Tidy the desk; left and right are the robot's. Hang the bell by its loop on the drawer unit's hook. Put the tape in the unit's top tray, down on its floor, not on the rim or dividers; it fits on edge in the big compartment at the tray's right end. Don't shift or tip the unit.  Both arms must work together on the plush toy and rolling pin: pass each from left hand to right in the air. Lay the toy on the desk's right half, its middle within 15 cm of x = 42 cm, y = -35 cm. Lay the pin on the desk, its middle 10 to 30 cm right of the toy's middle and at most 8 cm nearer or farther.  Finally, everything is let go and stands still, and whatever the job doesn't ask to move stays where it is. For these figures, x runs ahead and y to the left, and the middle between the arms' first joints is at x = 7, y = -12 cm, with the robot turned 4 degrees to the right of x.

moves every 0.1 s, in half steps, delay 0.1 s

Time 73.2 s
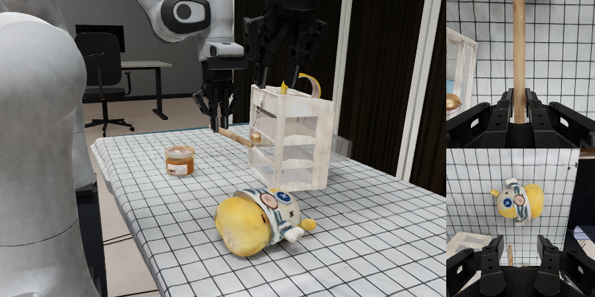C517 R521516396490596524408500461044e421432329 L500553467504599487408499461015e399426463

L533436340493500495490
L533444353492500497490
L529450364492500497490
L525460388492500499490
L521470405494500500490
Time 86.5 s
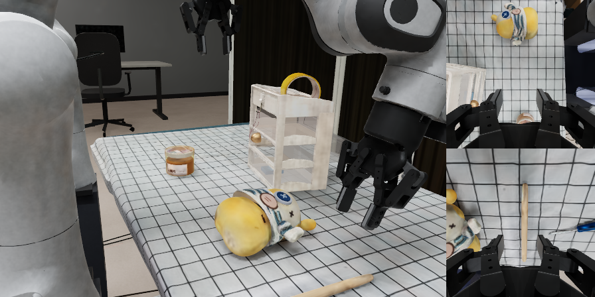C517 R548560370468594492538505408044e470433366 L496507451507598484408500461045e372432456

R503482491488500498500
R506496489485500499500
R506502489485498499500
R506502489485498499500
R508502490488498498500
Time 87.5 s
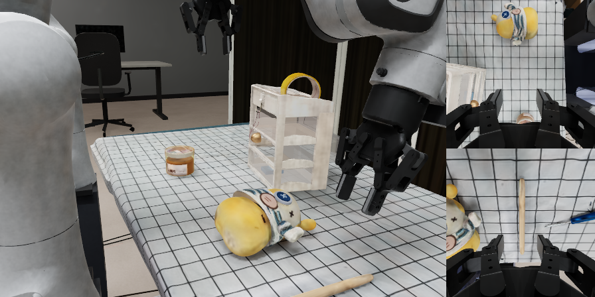C517 R548556369469594487539500408044e467431364 L496507451507598484408500461045e372432456

R505504498
R505504498
R505504498
R506502500
R506502500
R504500501
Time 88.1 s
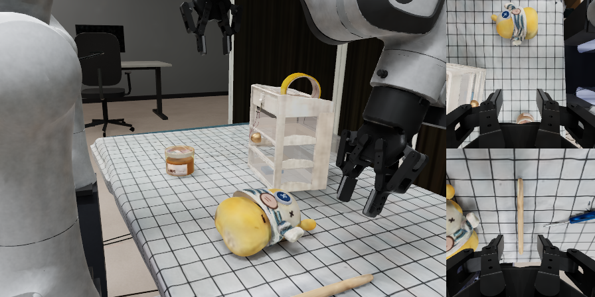C517 R548556369468594486538499408044e467432364 L496507451507598484408500461045e372432456

hold
hold
hold
hold
hold
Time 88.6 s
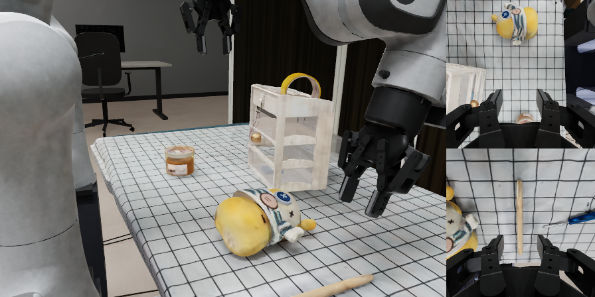C517 R549556369469594486539499408044e468432365 L496507451507598484408500461045e372432456

hold
hold
hold
hold
hold
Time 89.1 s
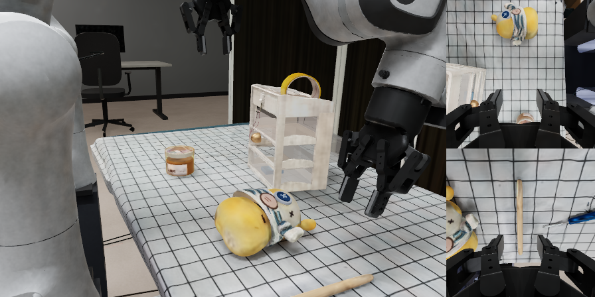C517 R549556369469594486538499408044e468432365 L496507451507598484408500461045e372432456

hold
hold
hold
hold
hold
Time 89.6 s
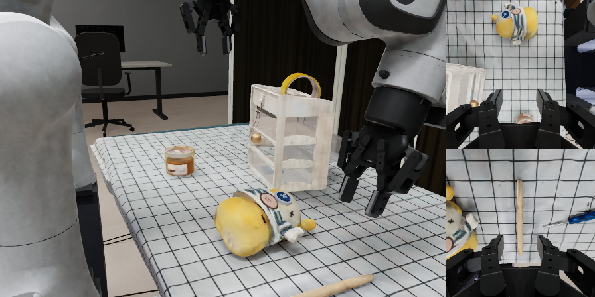C517 R549556369468594486538499408044e468432365 L496507451507598484408500461045e372432456

done
